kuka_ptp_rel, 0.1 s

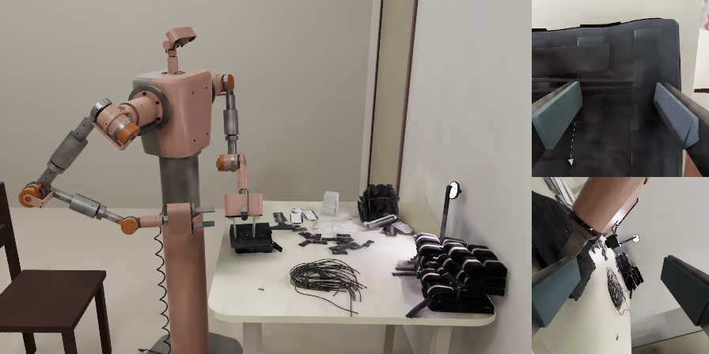R joints 51 -74 -107 -104 -15 -28 -51, 218 -163 142, 86 51 0, 20 -34 92, 70. L joints -98 -104 162 -95 0 86 -9, 320 -85 49, 18 -38 -91, -90 -43 1, 63. Camera 990 -1676 917, -32 88 -34, 94 34 0

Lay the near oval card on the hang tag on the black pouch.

R: GRIP(69.7)
L: PTP_REL {A1 -0.03, A2 -0.03, A3 0.00, A4 0.06, A5 0.11, A6 0.03, A7 0.00}
L: GRIP(69.9)
